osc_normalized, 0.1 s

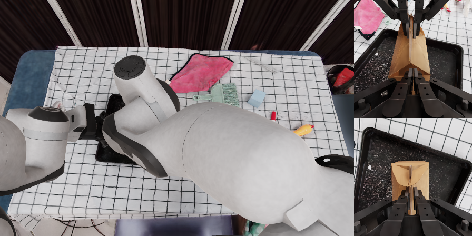R 476 81 129, 1 0 -100, -98 -19 -1, 6. L 453 174 105, 15 -74 -65, -98 -20 0, 1. Camera 193 -11 853, 38 -1 -93, -2 -100 1

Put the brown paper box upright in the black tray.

[0.000, 0.000, 0.000, 0.000, 0.000, 0.000, 0.99, 0.000, 0.000, 0.000, 0.000, 0.000, 0.000, 1.00]
